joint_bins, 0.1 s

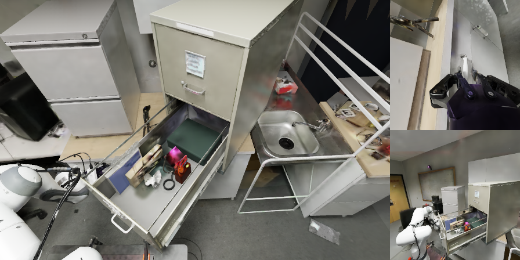R joints 51 69 -22 -93 -83 139 45, 635 204 -66, 72 -51 -48, -57 -4 -82, 36. Camera 8 -340 1006, 66 1 -75, 0 -100 0

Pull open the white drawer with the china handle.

128 128 128 128 128 128 128 104
